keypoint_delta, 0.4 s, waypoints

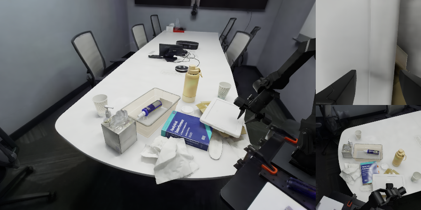R 463 522 633, -31 94 10, 79 32 -52, 39. Camera 602, 2 57 82, 100 -3 0

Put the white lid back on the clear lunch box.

R499513499497499503504502498
